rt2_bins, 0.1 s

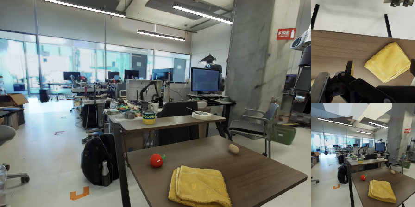R 459 29 284, 8 15 -98, -21 97 14, 89. Camera 263 526 361, 90 -40 -17, -40 -92 4

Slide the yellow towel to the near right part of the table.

0 134 135 121 126 126 127 1
